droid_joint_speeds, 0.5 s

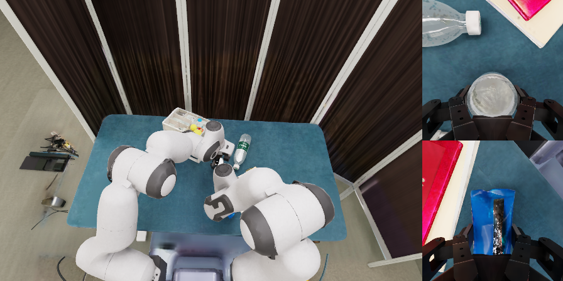R joints 13 -2 10 -165 -7 156 118, 292 -131 60, -9 -10 -99, -73 69 0, 48. L joints -18 34 -15 -111 4 146 32, 525 -94 57, -2 -10 -99, -94 34 -1, 54. Camera -92 -38 1229, 54 -1 -84, 1 -100 2

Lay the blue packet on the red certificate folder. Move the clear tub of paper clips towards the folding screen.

[-0.01, 0.00, 0.02, 0.00, 0.00, 0.00, 0.00, 0.43, 0.01, 0.00, -0.01, 0.00, 0.00, 0.00, 0.00, 0.83]
